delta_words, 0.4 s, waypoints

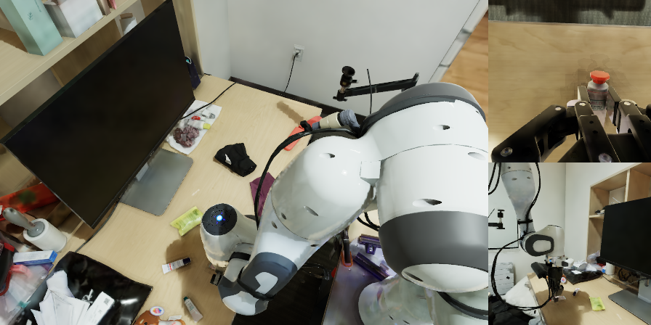R -50 889 251, 0 100 0, -37 0 -93, 22. Camera 921, 0 82 57, 100 0 0

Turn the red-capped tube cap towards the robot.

R right 2 down 15 near 3 cw 2 close 22
